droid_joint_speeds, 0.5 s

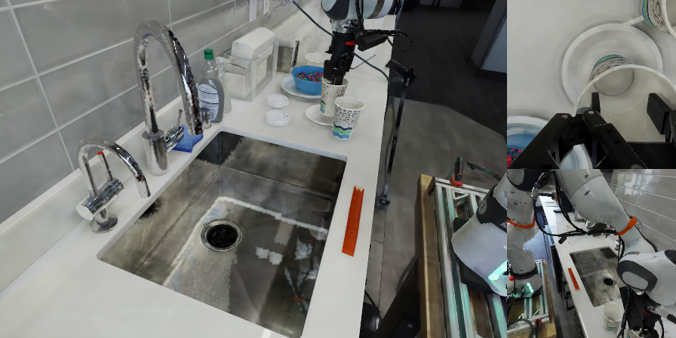R joints -39 25 -10 -111 7 136 -33, 415 -462 293, 0 0 -100, 36 93 0, 51. Camera 307 547 693, 27 -74 -61, -93 -38 4

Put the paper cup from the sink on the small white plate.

[0.00, 0.01, 0.00, 0.00, 0.00, 0.01, 0.00, 0.42]
